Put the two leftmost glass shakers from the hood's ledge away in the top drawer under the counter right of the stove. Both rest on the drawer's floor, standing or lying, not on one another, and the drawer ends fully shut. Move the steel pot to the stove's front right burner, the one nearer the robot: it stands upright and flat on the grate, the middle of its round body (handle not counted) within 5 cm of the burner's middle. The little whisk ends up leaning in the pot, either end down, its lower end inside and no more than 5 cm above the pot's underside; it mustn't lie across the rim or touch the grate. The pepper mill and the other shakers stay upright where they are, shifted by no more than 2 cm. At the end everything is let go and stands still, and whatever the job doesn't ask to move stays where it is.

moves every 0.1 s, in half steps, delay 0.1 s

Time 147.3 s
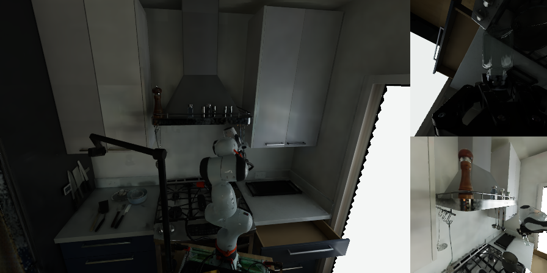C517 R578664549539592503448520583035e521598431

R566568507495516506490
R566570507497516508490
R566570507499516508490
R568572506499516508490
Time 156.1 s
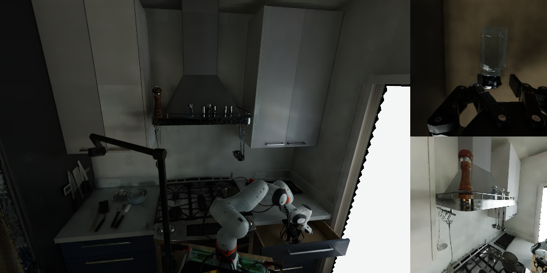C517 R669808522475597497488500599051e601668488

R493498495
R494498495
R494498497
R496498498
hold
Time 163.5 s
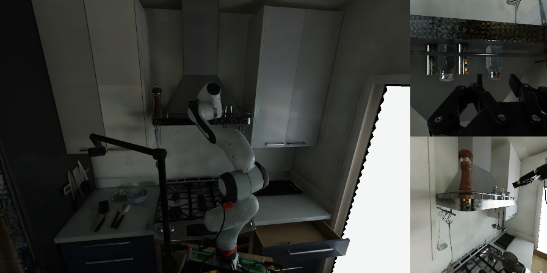C517 R485545551473538589404498471051e540603414

R463450560510498499500
R467452557510498499500
R470456551510498497500
R471458547510500497500
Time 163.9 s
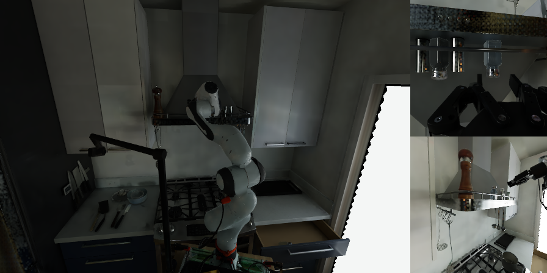C517 R482544555472537588404498471051e538601419

R473460545508500497500
R475460545510500499500
R479460546510500499500
R481462542510502499500
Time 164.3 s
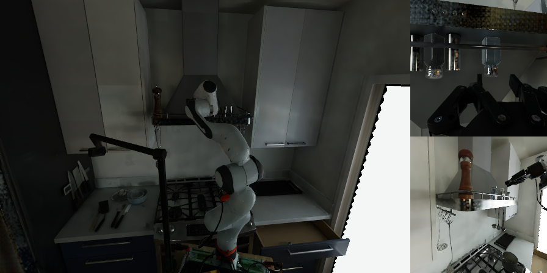C517 R480543558471537588405498470051e537600421

R484462536508502499500
R484464532510502499500
R487464529510502497500
R489466527508502497500
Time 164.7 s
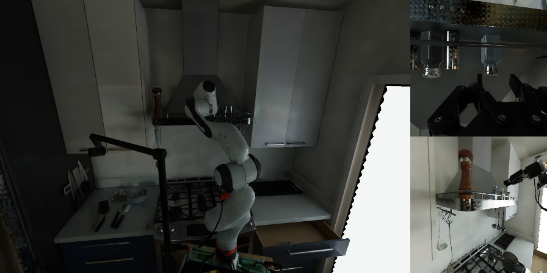C517 R479543559471537588405498470051e536599423

R489466527508502497500
R491470525508502499500
R496478522506502499500
R499486512
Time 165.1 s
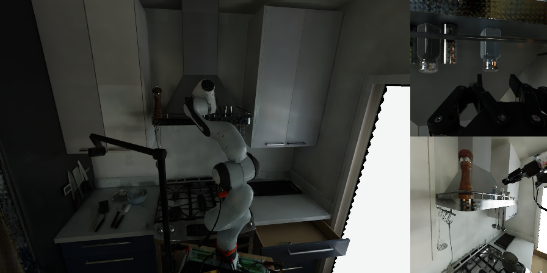C517 R477539562472535589405499470051e535599425

R502492502
R502496496
R503500492
R503504494
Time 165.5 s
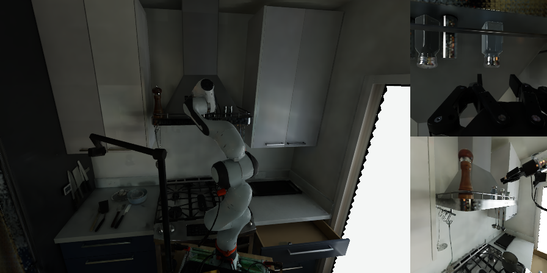C517 R477538563472534590404500471051e534598427

R503506494
R503506494
R501506494
R501506494
R501506494
R500506496
R500508496
R500506496
R500506498
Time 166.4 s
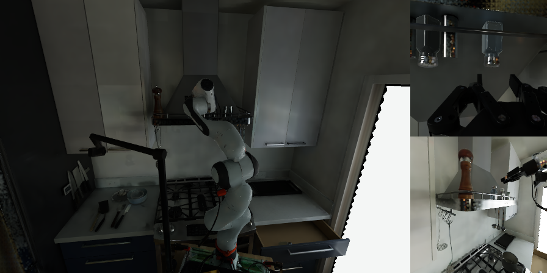C517 R478538563472534590404500471051e534598427

hold
hold
hold
hold
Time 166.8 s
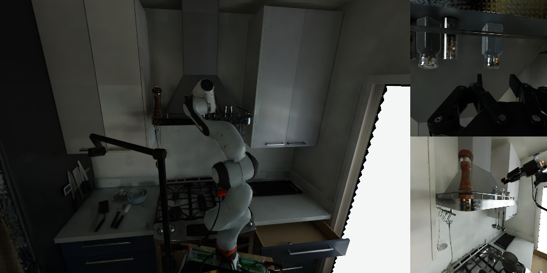C517 R478539563473534590404500471051e534598427

hold
R491504525
R484510551
R477516576
R471514593
R472512589
R475508578
